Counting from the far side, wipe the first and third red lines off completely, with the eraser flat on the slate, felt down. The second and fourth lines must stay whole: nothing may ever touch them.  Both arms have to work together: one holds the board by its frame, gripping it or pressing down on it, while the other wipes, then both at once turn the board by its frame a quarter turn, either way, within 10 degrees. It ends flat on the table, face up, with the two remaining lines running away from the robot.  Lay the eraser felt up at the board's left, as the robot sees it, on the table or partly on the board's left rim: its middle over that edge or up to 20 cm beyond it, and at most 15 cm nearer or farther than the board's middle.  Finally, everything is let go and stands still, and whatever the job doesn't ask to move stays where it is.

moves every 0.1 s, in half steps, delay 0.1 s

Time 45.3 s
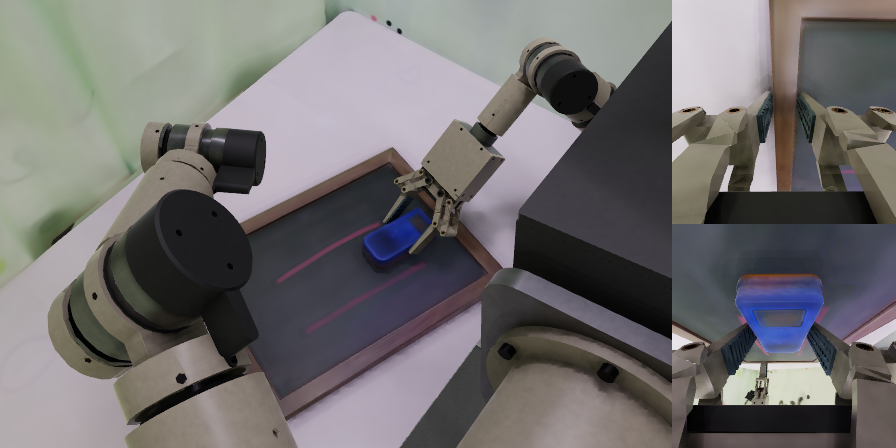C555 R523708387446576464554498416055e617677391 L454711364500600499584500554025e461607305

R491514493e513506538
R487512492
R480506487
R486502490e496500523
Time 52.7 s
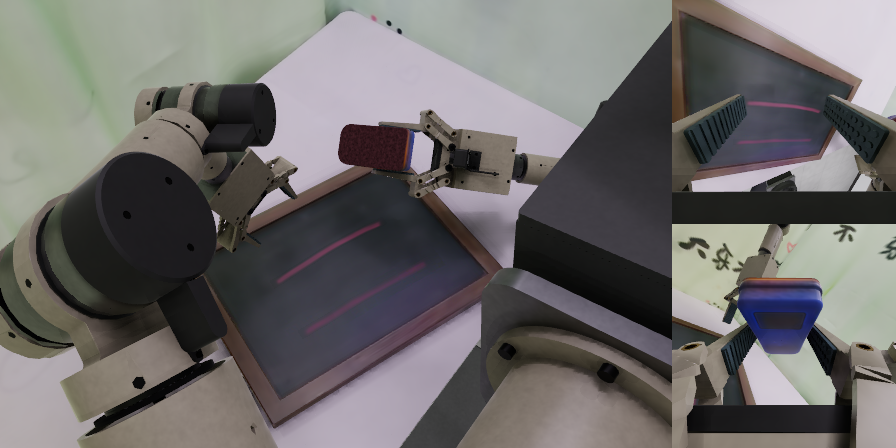C555 R513668398403478499513437576055e646673369 L482686384529591530555458572074e457588300

L589396548517464459500e497448480
L571408535512470462500e499456482
L549430524507478470500e500468486
L527458514503486483500e501480492
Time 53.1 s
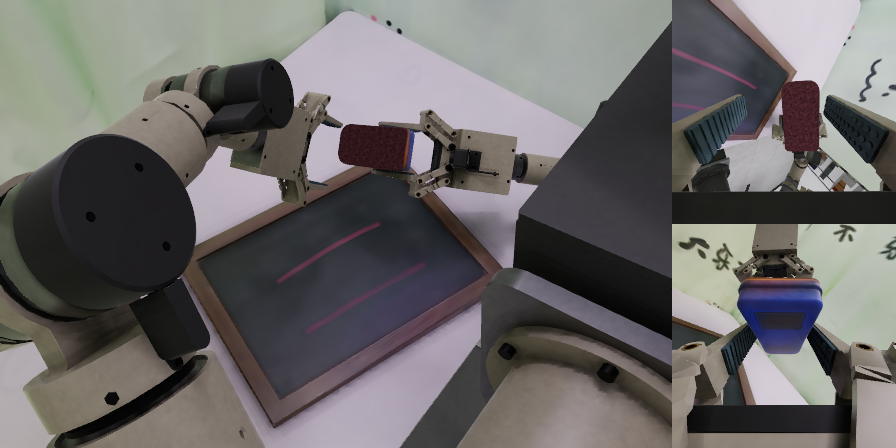C555 R513668398403478499513437576055e646673369 L500665394544575549520438576074e456578297

L511484502501496494500e499492496
hold
hold
hold
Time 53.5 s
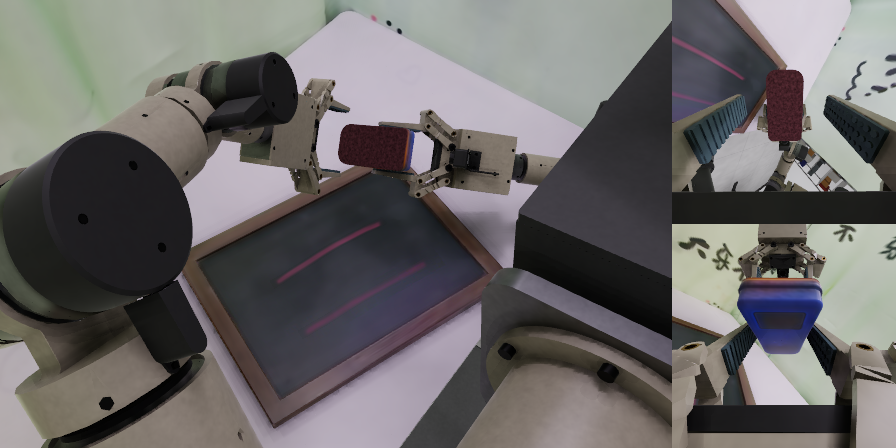C555 R513668398403478499513437576055e646673369 L502662395546572552514436576074e456577297

hold
L508514511e506514511
L526544534499502496500e518552535
L542564546497504492500e529582550
L540556534497502494500e525570538
L520526513e511530516
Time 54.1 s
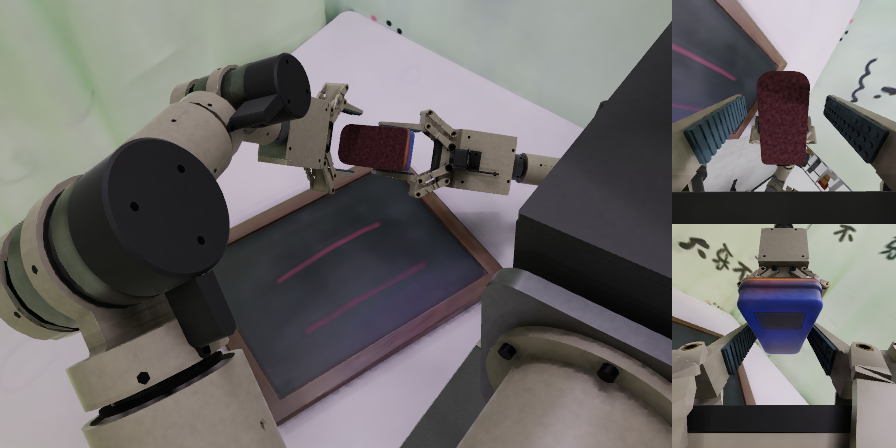C555 R513668398403478499513437576055e646673369 L508671402549571550513437576074e460587302

L504506501
hold
hold
hold
L500500500500500500460
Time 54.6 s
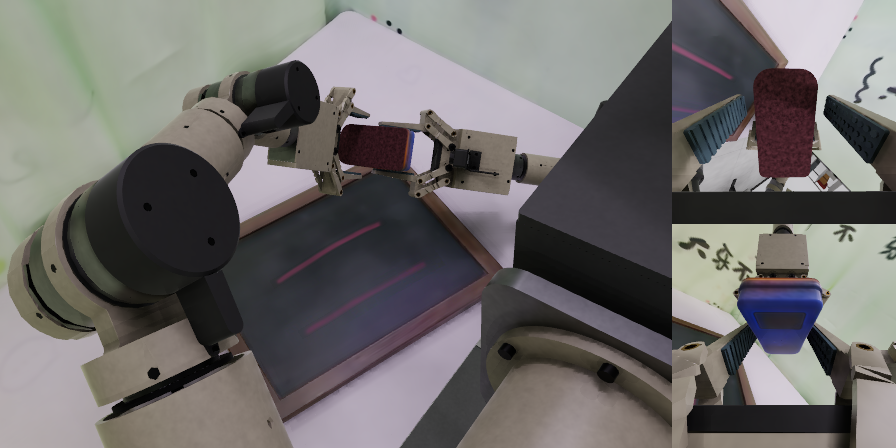C555 R513668398403478499513437576055e646673369 L509673403549571550513437576074e461590304

L500500500500500500460
L500500500500500500460
L500500500500500500460
L500500500500500500460
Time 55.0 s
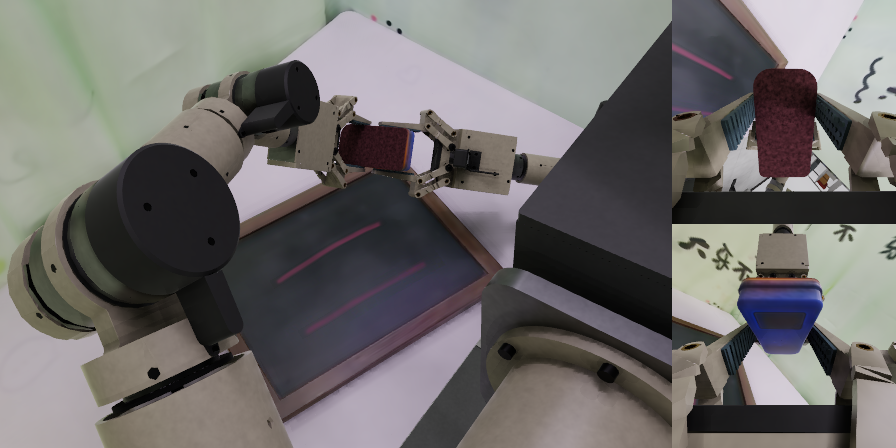C555 R513668398403478499513437576055e646673369 L509672403549571550513437576055e461590304

L500500500500500500460
hold
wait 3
R500500500500500500521
R500500500500500500521
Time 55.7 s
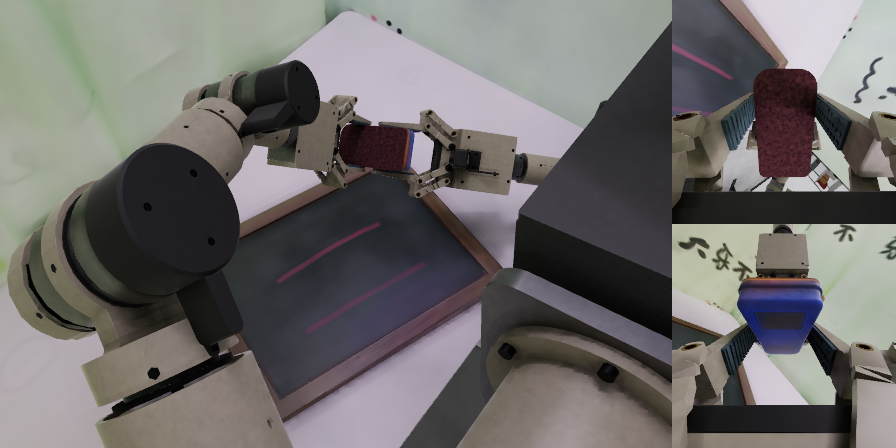C555 R513668398403478499513437576057e646673369 L509672403549571550513437576055e461590304

R500500500500500500516
R500500500500500500505
hold
hold
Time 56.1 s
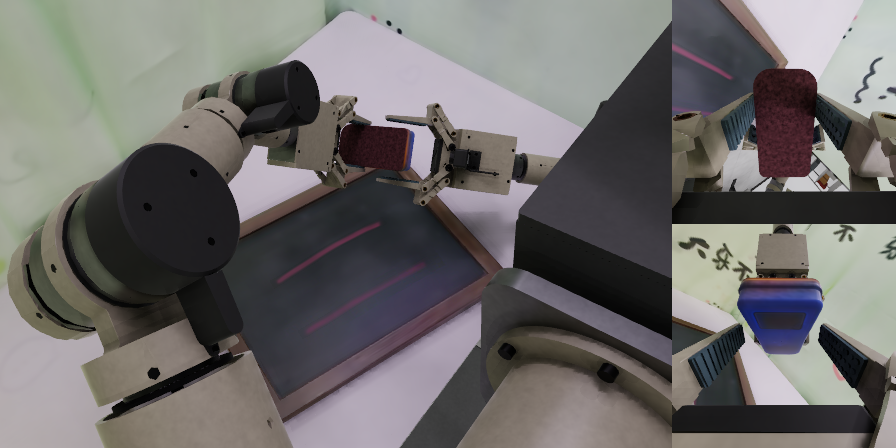C555 R513668398403478499513437576075e646673369 L509672403549571550513437576055e460589303

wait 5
L490486491e490488491
L473462474e475466474
L471458472e473462470
L486478486e487482484
L498494498
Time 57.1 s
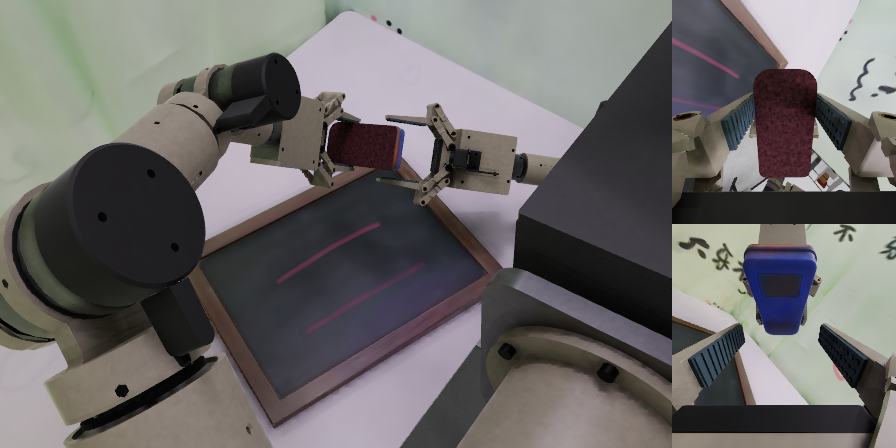C555 R513668398403478499513437576075e646673369 L505667398549571550513437577055e457585300

L500500500
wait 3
Le500500500
L498502498500502502490e500500500
L497506496503506506490e500500500
L495508495505510507490e500500500
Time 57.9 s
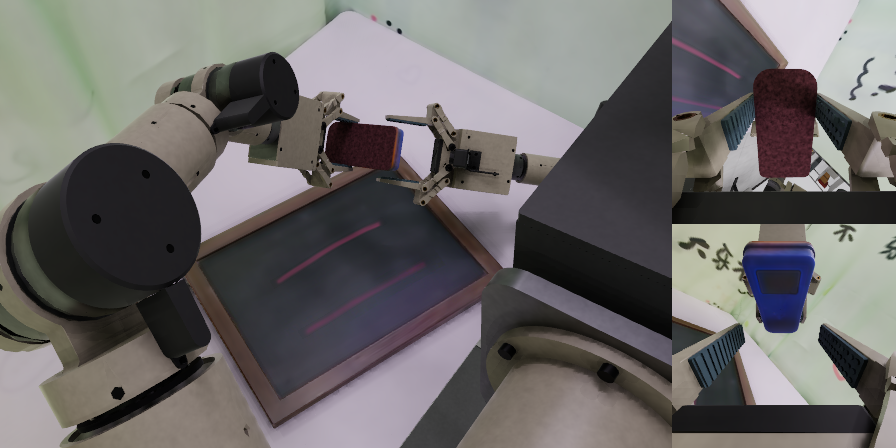C555 R513668398403478499513437576075e646673369 L505667398549571550515437576055e457584299

L492510491506512509490e500498500
L492512489506514511490e500498498
L492514487506516513490e500498498
L489516486506518513490e500498498
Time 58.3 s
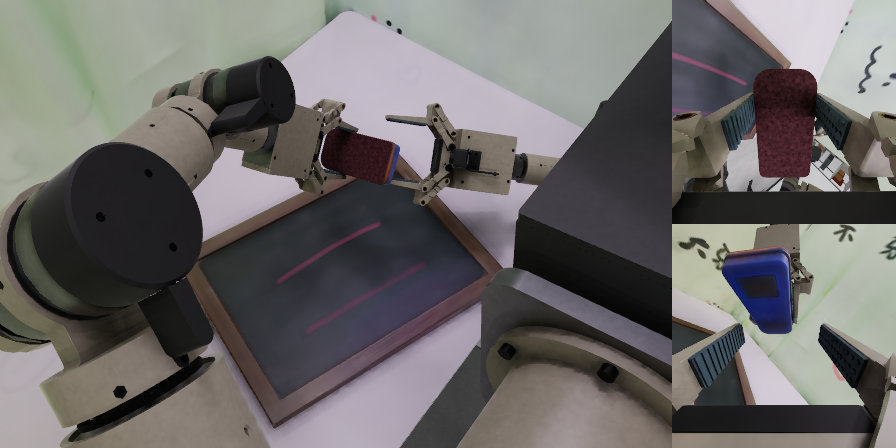C555 R513668398403478499513437576075e646673369 L503669396549573548527435571055e456584299

L487516484509522515490e500498498
L487518482511524516490e500498498
L486520480511524516490e500496498
L486520480509526517490e500498498
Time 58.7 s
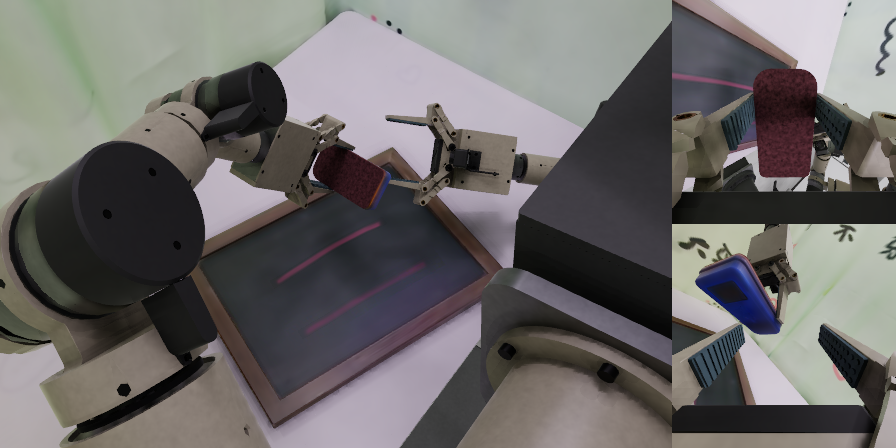C555 R513668398403478499513437576075e646673369 L501673392548575546545434560055e456583299

L484520478511528518490e500498498
L484520476511530518490e499496496
L482522475512532520490e500496498
L482522477514532520490e500496498
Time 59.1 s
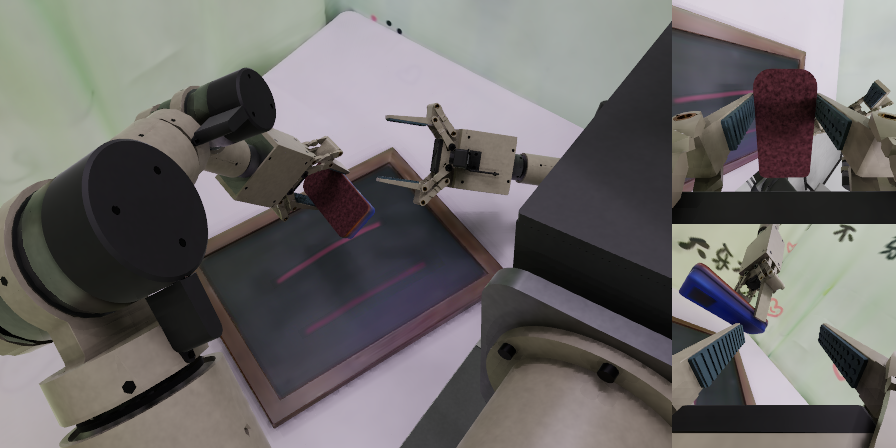C555 R513668398403478499513437576075e646673369 L497677388547578541566438542055e456583298

L484520474513532518490e500496498
L484520474513534518490e500496498
L481520473513534518490e500498498
L481520473513534518490e500496498
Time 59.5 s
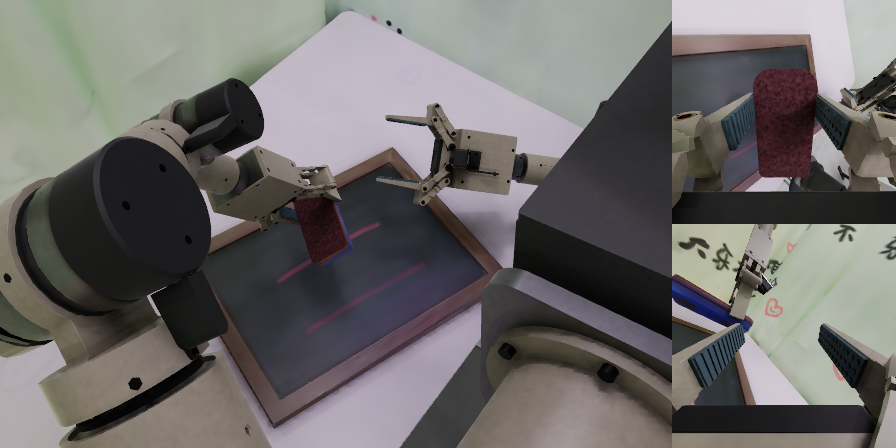C555 R513668398403478499513437576075e646673369 L494682382546580538582445517055e456582298

L481518473513536518490e500496498
L481518473513536518490e500498498
L481516473513534516490e500498498
L483516472511534514490e500498498
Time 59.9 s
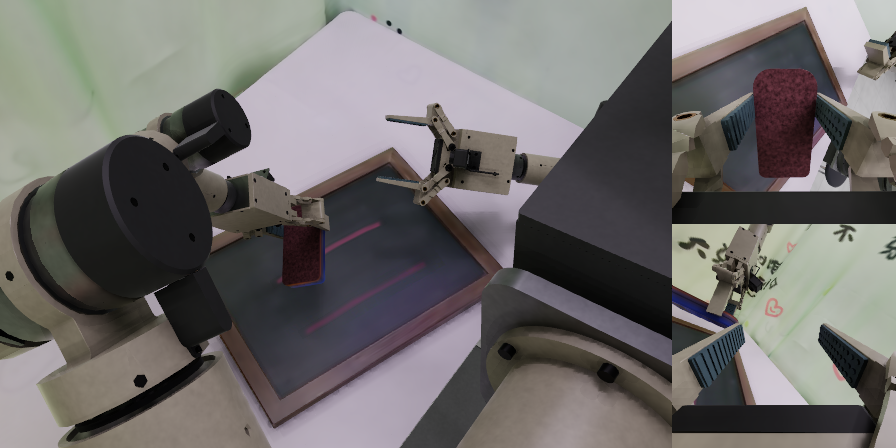C555 R513668398403478499513437576075e646673369 L490686376545583534589457488055e456581297

L484516474511534514490e500498500
L484514474513534514490e500496498
L484512474513534514490e500496498
L484512476512532512490e500496498
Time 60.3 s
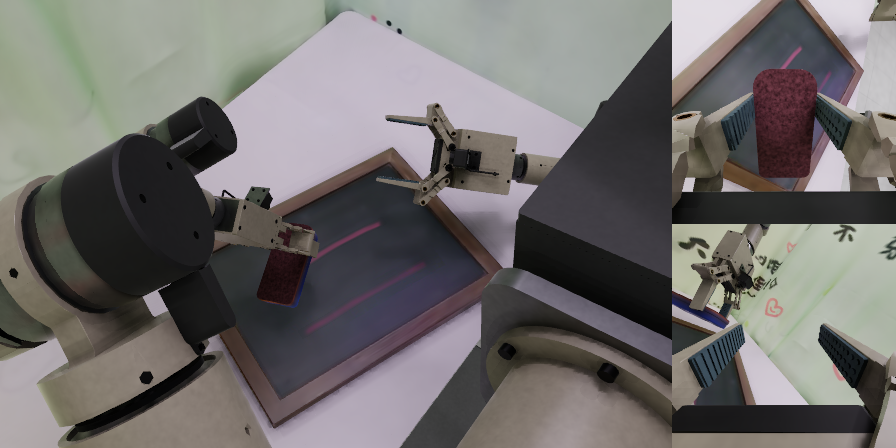C555 R513668398403478499513437576075e646673369 L486689371544585530587469461055e456580297

L486512478512530510490e500496498
L486510478510528510490e500496498
L486508480510528510490e500496498
L489508482510526509490e500496498
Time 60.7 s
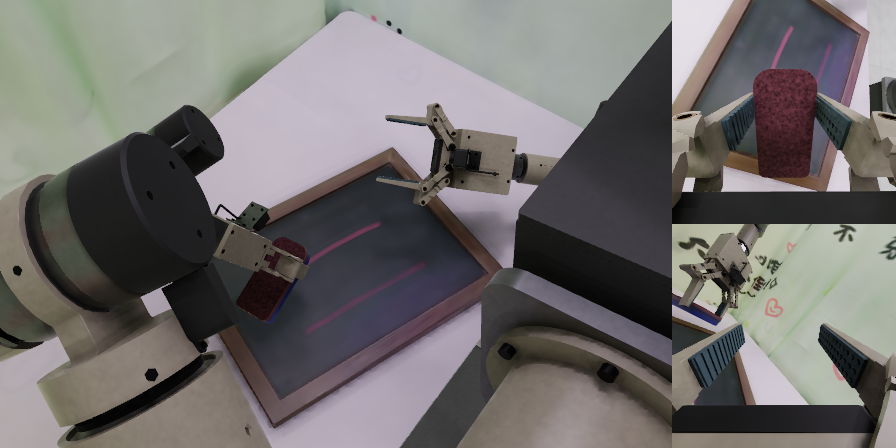C555 R513668398403478499513437576075e646673369 L483691366543586528578480440055e456579296

L489508482507524507490e500498498
L489506484507522507490e500496498
L492504487507518507490e502496498
L494504487507516505490e502496498
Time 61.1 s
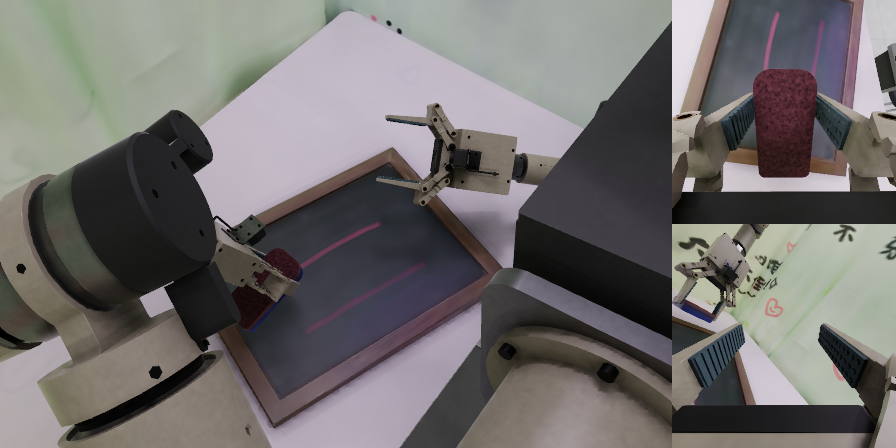C555 R513668398403478499513437576075e646673369 L481692362543587525567488426055e456579296

L494504489505514503490e500498500
L495502493505510503490e500498500
L497502494505508503490e500498498
L497502496e500500500
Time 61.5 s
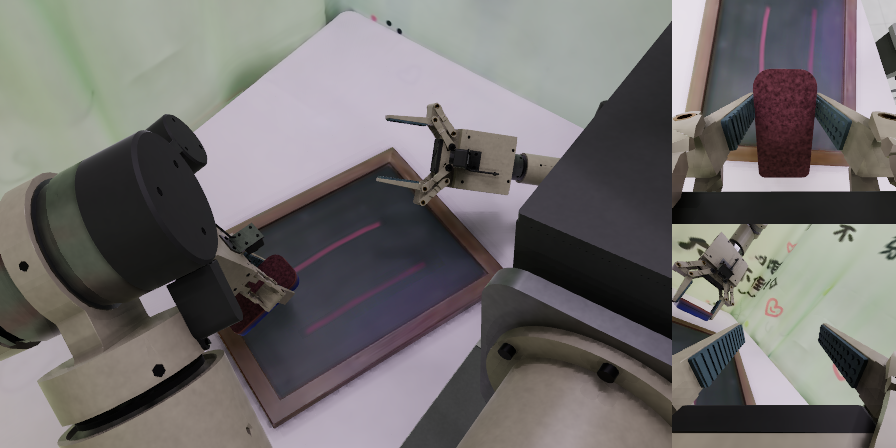C555 R513668398403478499513437576075e646673369 L480693360543587525560493420055e456578296

Le500502500
hold
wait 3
L499502496500502500490e500500502
L494506489501508504490e502500502
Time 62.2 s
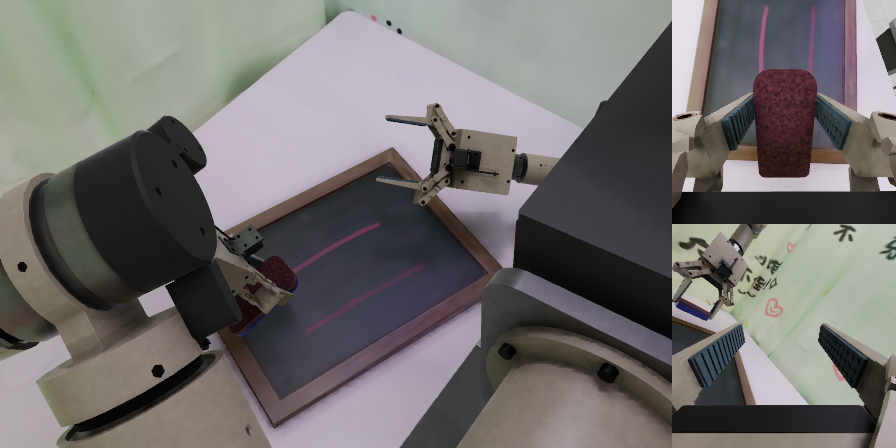C555 R513668398403478499513437576075e646673369 L480693360543587525559494419055e456578296

L486514480501516508490e505500503
L481520473502522512490e505500505
L478526463502526514490e507498505
L472528454503532516490e509498505
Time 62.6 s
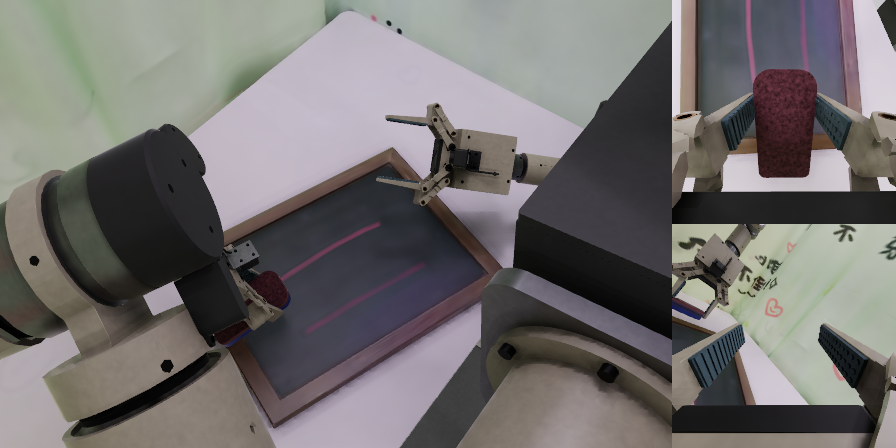C555 R513668398403478499513437576075e646673369 L477697355540589520548499412055e457578296

L467528449503538516490e509498507
L464528445501542516490e509500507
L464528441501542516490e511498506
L461526438501544516490e511496506
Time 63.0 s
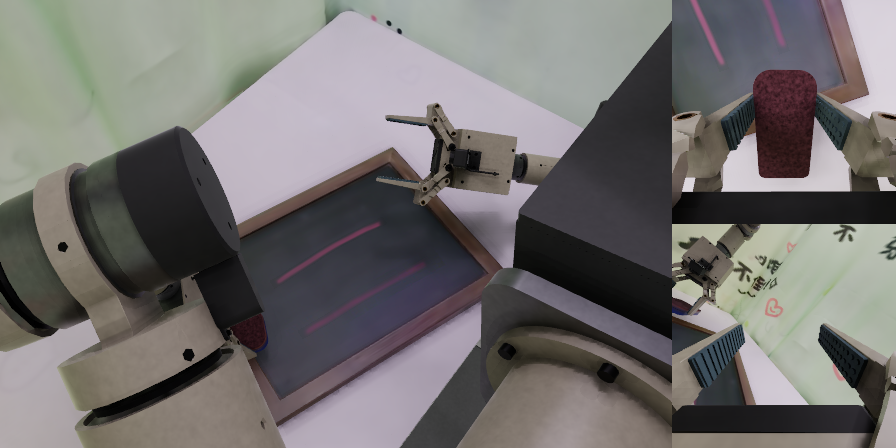C555 R513668398403478499513437576075e646673369 L469703344533594511519505402055e459578298

L459522438498544514490e511498506
L459518440498544512490e513498508
L462516442498542511490e513498508
L464512443497538509490e511498506
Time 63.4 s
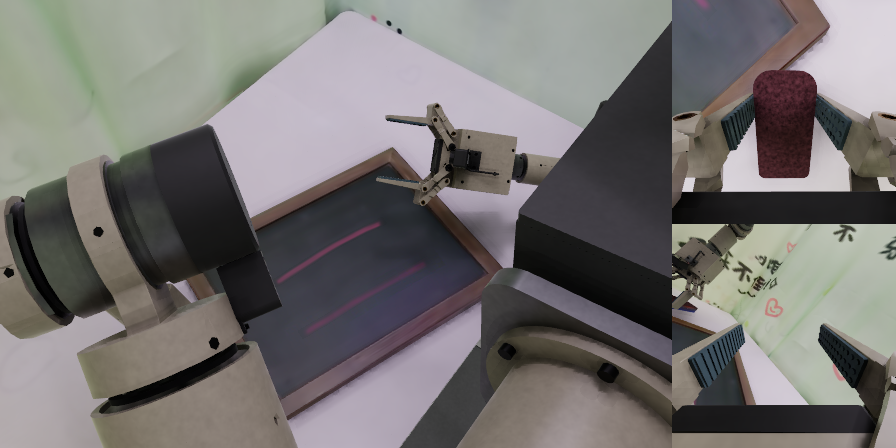C555 R513668398403478499513437576075e646673369 L461707330525597501485505401055e461578299

L469508448497536507490e509498505
L473504458497532507490e509498505
L478504465497524505490e509498503
L484502474498518502490e505498503
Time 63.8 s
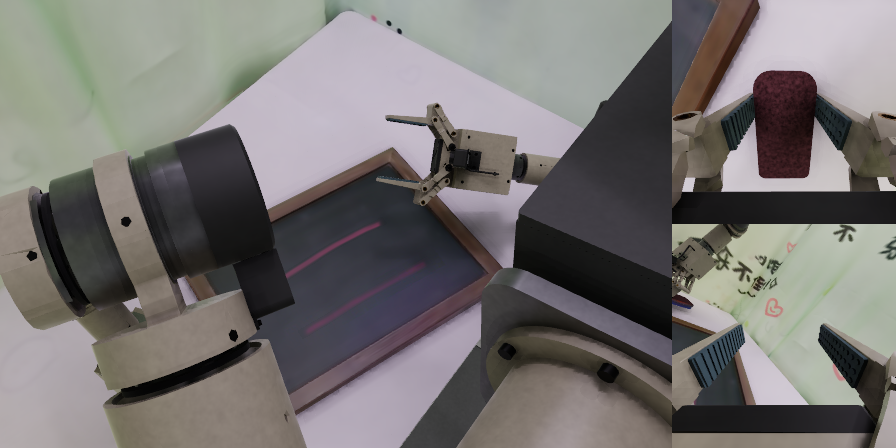C555 R513668398403478499513437576075e646673369 L454709320520598493460501408055e463577300

L491500485498510502490e502498502
L497500494e502498500
hold
hold
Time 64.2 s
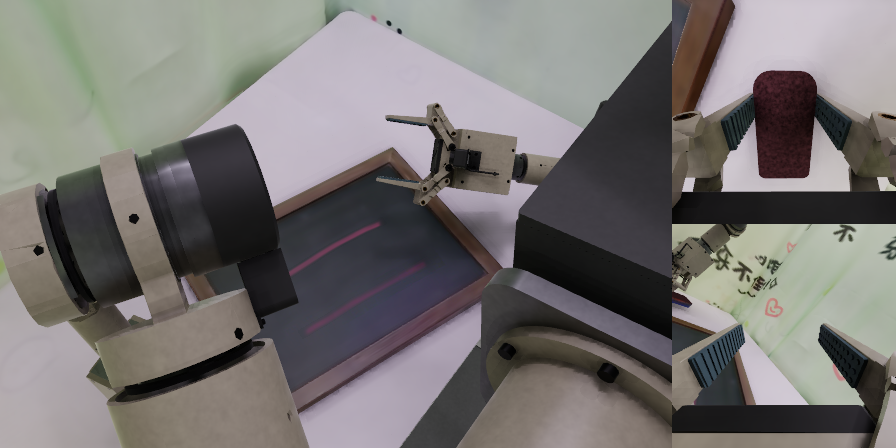C555 R513668398403478499513437576075e646673369 L453709317518598491454500411055e464577300

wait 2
L498508500e496506501
L498524500e492520503
L502526500e495522505
L502514500e498510502
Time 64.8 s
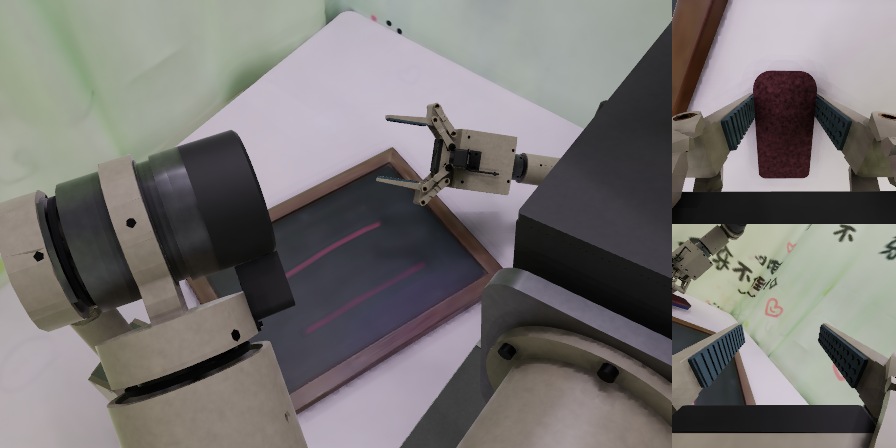C555 R513668398403478499513437576075e646673369 L453712318518598491454500411055e463579301

hold
hold
hold
hold
R500500500500500500460 L500500498500500500521
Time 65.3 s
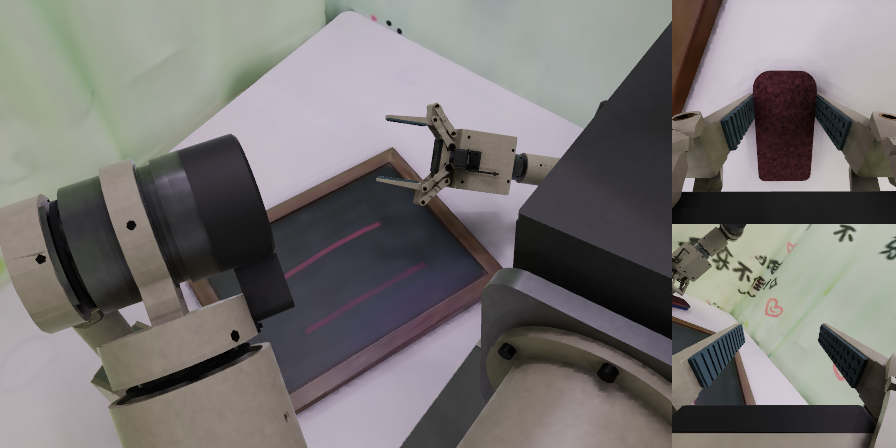C555 R513668398403478499513437576075e646673369 L453713318518598490454500411055e463580301

R500500500500500500460 L500500500500500500521
R500500500500500500460 L500500500500500500518
R500500500500500500460 L500500500500500500506
R500500500500500500465
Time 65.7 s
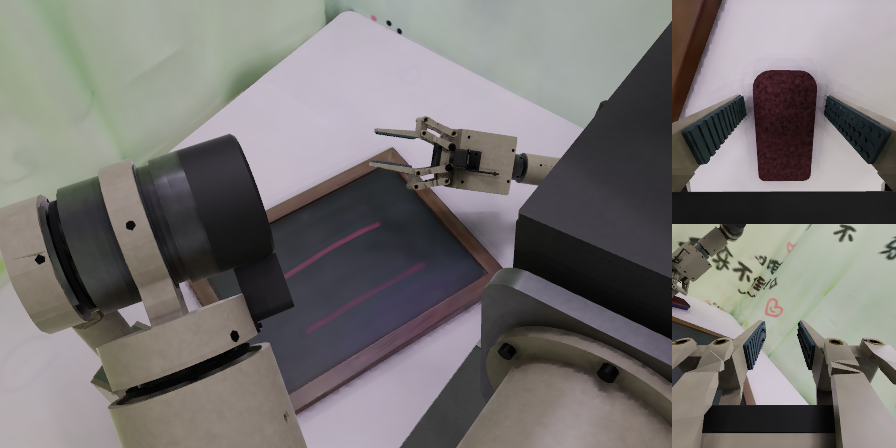C555 R513668398403478499513437576029e646673369 L453713318518598491454500411075e463580301

R500500500500500500477
R500500500500500500494
hold
hold
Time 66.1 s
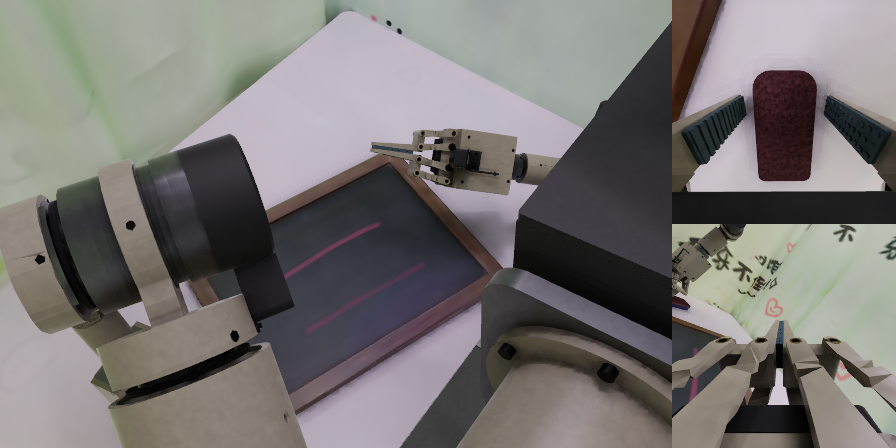C555 R513668398403478499513437576000e646673369 L453713318518598491454500411075e463580301

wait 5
L500488500
L500476500
L500472500
L500472500e484474478
L498472500e480474475
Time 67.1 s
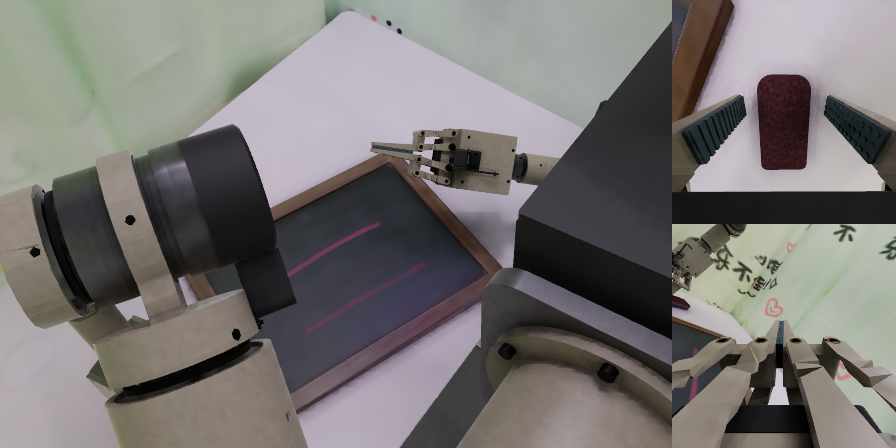C555 R513668398403478499513437576000e646673369 L453709317518598490454499411075e463576300

L500472502502500500460
L500472502502500500460
L500472500500500500460
L500472500500500500460
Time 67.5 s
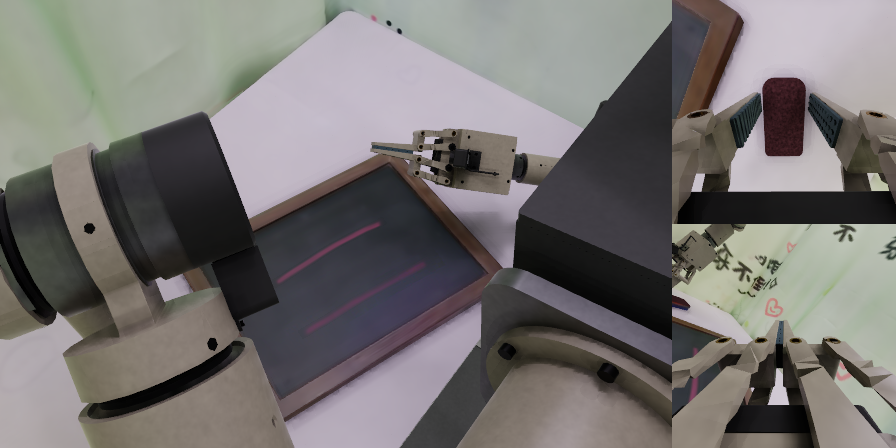C555 R513668398403478499513437576000e646673369 L453703317518598491454500411041e461571296

L500472502500500500467e490480479
L498474502500500500479e486482480
L500486502
L500496500
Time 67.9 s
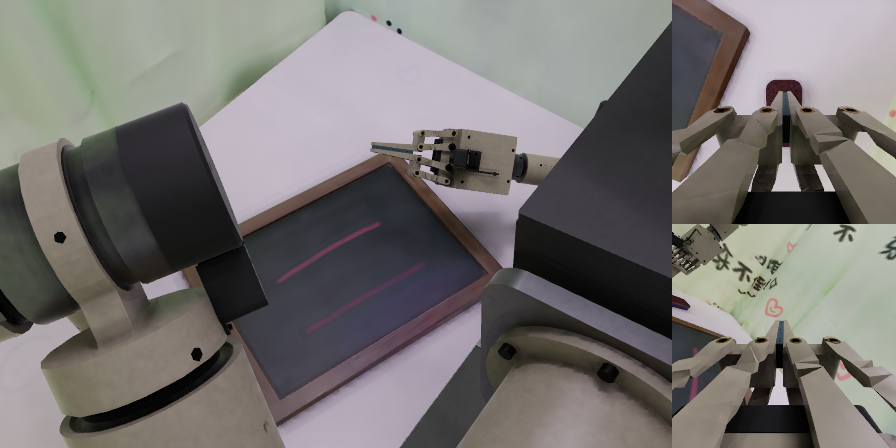C555 R513668398403478499513437576000e646673369 L453697318518598491454500411000e460568293

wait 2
Le500500500
L502500500500498500500e500500500
L504500499498494500500e500500500
L504502499498492500500e498502500
